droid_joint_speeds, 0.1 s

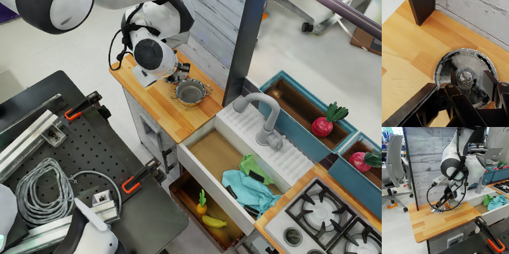R joints 8 61 9 -94 125 171 28, 627 178 42, 43 37 -82, 64 -77 -1, 40. Camera 248 -392 881, 30 37 -88, 78 -63 0

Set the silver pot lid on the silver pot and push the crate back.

[0.01, 0.10, 0.00, 0.10, -0.01, 0.01, 0.00, 0.55]
